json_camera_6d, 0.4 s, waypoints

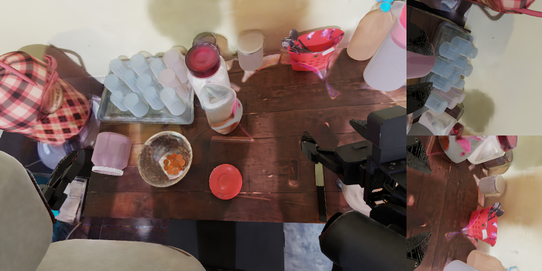R 284 -23 523, 1 -51 86, 96 -24 -15, 92. L -373 53 675, 30 -82 48, 79 -7 -61, 43. Camera 716, -24 -35 -91
{"right": {"position": [0.284, -0.023, 0.523], "rotation": [-0.287, -0.828, -0.483, 0.958, -0.243, -0.152], "gripper": 0.092}, "left": {"position": [-0.373, 0.053, 0.675], "rotation": [-0.536, -0.567, -0.626, 0.788, -0.068, -0.612], "gripper": 0.043}}

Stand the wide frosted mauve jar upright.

{"right": {"position": [0.284, -0.023, 0.523], "rotation": [-0.287, -0.828, -0.483, 0.958, -0.243, -0.152], "gripper": 0.092}, "left": {"position": [-0.343, 0.115, 0.690], "rotation": [-0.770, -0.368, -0.521, 0.612, -0.197, -0.766], "gripper": 0.036}}
